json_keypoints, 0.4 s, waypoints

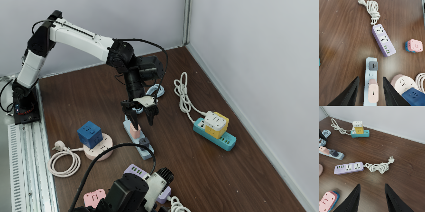R 305 -258 188, 68 31 -66, 42 -91 0, 51. L 368 53 118, -1 -60 -80, -98 -15 13, 51. Camera 185 -572 896, 24 64 -73, 94 -35 0
{"right": {"points": [223.1, -295.3, 267.8, 289.9, -225.5, 188.4, 319.7, -289.9, 188.5]}, "left": {"points": [369.4, 125.4, 213.5, 333.0, 47.6, 122.5, 402.7, 58.4, 113.2]}}

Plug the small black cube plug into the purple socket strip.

{"right": {"points": [223.1, -295.4, 267.8, 289.8, -225.2, 188.3, 319.9, -290.2, 188.4]}, "left": {"points": [372.3, 122.2, 195.0, 329.9, 44.8, 106.1, 400.3, 55.1, 93.0]}}
